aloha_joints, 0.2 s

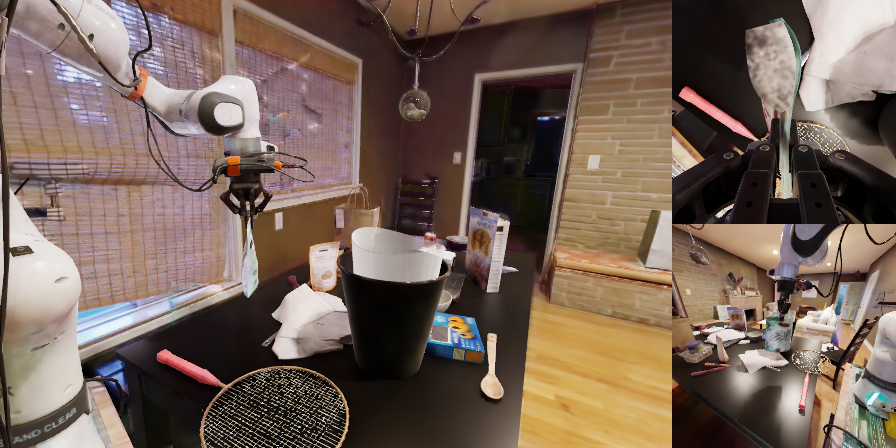R joints 7 -22 8 -136 6 120 -43, 442 130 353, 9 7 -99, 82 -57 3, 9. Camera 0 -607 532, 70 68 -21, 70 -72 1
[0.115, -0.386, 0.137, -2.367, 0.104, 2.094, -0.747, 0.10]

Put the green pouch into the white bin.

[0.030, -0.355, 0.102, -2.204, 0.063, 1.963, -0.585, 0.00]
